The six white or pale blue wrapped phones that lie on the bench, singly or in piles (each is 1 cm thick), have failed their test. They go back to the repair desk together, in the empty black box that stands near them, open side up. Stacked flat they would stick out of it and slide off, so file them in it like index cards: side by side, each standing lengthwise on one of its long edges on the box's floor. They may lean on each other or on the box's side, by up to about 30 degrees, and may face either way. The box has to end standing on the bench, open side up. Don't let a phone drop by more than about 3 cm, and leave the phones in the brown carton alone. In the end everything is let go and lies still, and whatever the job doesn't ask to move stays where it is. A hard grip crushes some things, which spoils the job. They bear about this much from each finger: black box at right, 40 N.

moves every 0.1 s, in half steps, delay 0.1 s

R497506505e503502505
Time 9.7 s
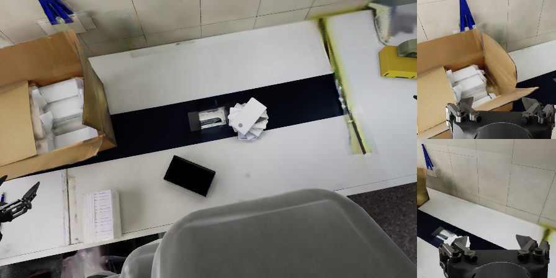C573 R624639325446558561575500567090e636623198 L376675275513559580598503482090e405644138

R487526519498494500500e508504518
R468554537495488497500e516508543
R449584557491482494500e523512565
R425604572490476491500e528514587
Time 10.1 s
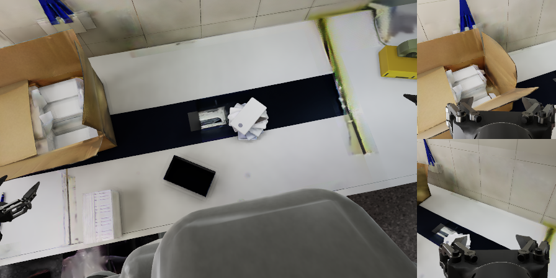C573 R621647329444560557572500570090e638624203 L376675275513559580598503482090e405644138

R402624581488470489500e527516610
R379636581487464485500e522516627
R358646576488458481500e515512642
R340652566491452477500e503508655
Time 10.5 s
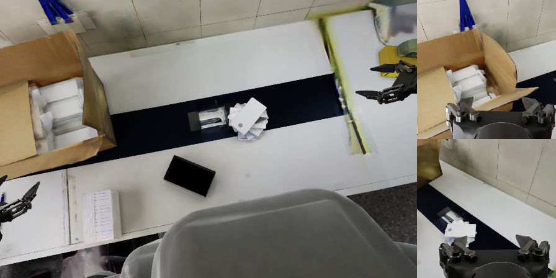C573 R603672344441570541556499583090e642627223 L376675275513559580598503482090e405644138

R327656550492446473500e490502664
R323652533495442470500e474494671
R327648515498438467500e457486673
R338646495498434465500e442480669
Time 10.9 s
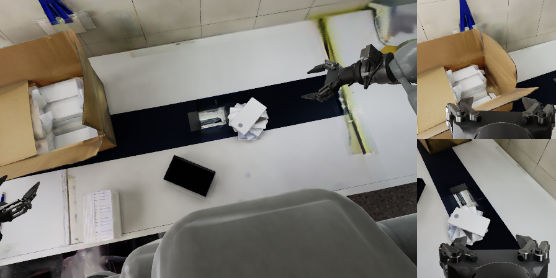C573 R573702354446582518524494597090e639626253 L376675275513559580598503482090e405644138

R355632485503432464500e425470663
R377616482507434465500e412464649
R402608472507434463500e403460633
R427594472509436463500e397458619
